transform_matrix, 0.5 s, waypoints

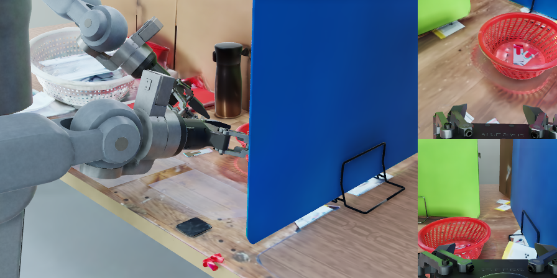R 417 -215 136, 95 14 -27, 14 -99 -1, 103. L 481 36 70, 57 -43 -70, -62 -79 -2, 77. Camera -112 -908 483, 50 78 -38, 84 -54 -1
right matrix: 0.272 0.140 0.952 0.417 0.026 -0.990 0.138 -0.215 0.962 -0.012 -0.273 0.136; gripper: 0.103
left matrix: 0.542 -0.618 0.570 0.481 -0.447 -0.786 -0.427 0.036 0.712 -0.023 -0.702 0.070; gripper: 0.077

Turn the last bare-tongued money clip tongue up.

left matrix: 0.513 -0.544 0.664 0.426 -0.343 -0.839 -0.422 0.123 0.787 -0.011 -0.617 0.041; gripper: 0.078
